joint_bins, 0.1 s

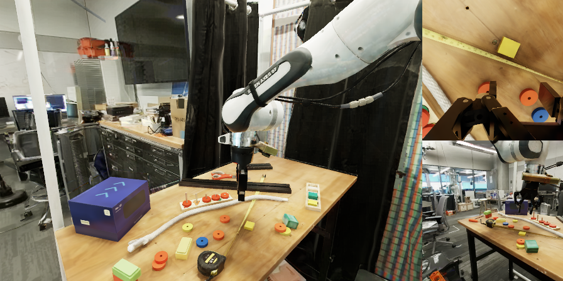R joints 8 4 -13 -123 10 121 -53, 523 -25 112, -9 12 -99, -67 73 15, 50. Camera 125 469 470, 71 -66 -25, -68 -73 -3

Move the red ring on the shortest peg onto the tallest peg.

127 135 128 136 128 128 120 153
